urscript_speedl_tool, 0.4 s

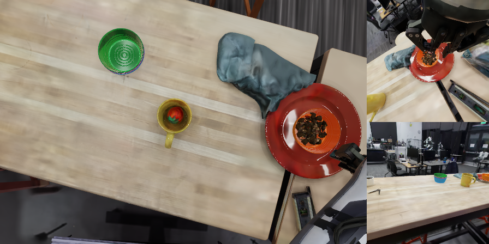R 364 685 -51, -17 97 18, 70 24 -67, 32. Camera 823, 0 100 5, 100 0 0

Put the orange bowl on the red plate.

speedl(in_tool([-0.001, 0.000, 0.000, 0.00, 0.00, 0.00]), a=5)
rq_move(162)
